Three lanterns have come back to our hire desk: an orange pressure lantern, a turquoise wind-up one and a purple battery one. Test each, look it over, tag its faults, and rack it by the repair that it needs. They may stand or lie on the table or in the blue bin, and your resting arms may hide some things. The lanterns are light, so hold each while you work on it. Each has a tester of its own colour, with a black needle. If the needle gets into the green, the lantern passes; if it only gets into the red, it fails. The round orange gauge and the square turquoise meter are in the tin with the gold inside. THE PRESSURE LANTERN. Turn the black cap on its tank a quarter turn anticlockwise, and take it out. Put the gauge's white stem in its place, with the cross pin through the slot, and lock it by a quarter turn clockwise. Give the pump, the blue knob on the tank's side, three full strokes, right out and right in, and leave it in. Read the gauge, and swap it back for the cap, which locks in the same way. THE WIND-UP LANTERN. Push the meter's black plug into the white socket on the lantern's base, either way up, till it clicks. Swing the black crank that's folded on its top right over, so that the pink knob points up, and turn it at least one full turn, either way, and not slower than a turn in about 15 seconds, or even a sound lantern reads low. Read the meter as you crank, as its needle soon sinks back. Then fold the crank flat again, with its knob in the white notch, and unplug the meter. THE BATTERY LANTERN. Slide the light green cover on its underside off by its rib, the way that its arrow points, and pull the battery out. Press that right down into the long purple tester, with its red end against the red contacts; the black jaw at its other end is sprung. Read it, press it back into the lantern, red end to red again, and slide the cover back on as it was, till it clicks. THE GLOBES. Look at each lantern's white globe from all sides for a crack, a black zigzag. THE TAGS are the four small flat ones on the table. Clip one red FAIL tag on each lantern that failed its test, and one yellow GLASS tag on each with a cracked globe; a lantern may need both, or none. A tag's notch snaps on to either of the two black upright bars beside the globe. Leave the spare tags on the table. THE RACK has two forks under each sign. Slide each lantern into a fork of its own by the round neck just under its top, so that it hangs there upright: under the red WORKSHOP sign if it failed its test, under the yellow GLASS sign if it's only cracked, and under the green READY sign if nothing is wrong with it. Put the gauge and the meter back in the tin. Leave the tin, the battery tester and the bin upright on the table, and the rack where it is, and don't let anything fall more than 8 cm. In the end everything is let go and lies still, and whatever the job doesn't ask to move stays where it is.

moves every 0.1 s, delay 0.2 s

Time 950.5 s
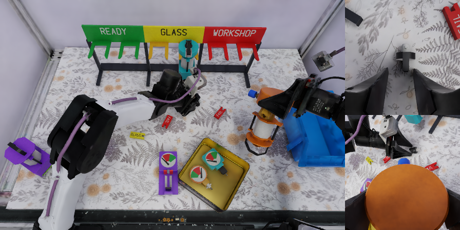C560 R568619335433531568573545552087 L524672364572556542550501413039

L501498500
hold
hold
hold
L499499501500500500461
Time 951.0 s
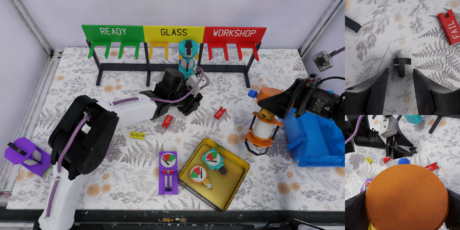C560 R568619335433531568573545552087 L526671363572555542549502413039

L499499501500500500461
L500499501500500500475
L499499501500500500494
L500499501500500500494
L500500501500500500494
